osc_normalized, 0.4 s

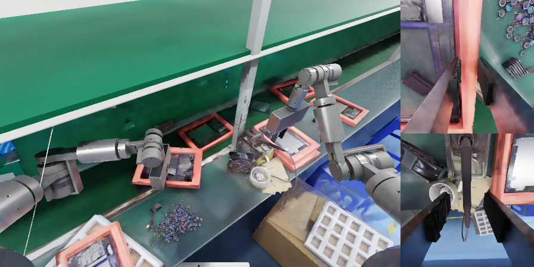R 628 -342 229, 3 2 -100, 51 -86 0, 40. L 500 153 73, 0 0 -100, -100 8 0, 18. Base. Camera 61 0 842, 69 0 -72, 0 -100 1

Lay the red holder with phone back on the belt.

[0.000, 0.000, 0.000, 0.000, 0.000, 0.000, 0.16, 0.163, 0.221, -0.017, -0.001, 0.000, 0.562, 1.00, 0.000, 0.000, 0.000]
